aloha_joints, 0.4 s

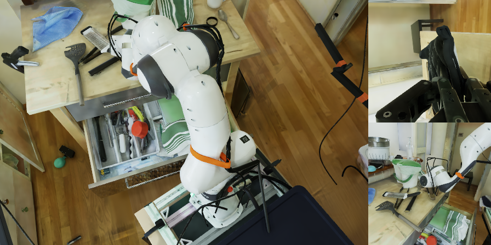R joints 1 26 -3 -112 -62 94 52, 504 -243 62, -33 -88 -35, 15 32 -94, 18. Camera -179 247 1040, 37 -25 -89, -55 -83 0
[0.023, 0.457, -0.049, -1.958, -1.080, 1.646, 0.910, 0.20]

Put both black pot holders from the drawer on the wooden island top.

[0.013, 0.478, -0.048, -1.956, -1.094, 1.692, 0.916, 0.04]
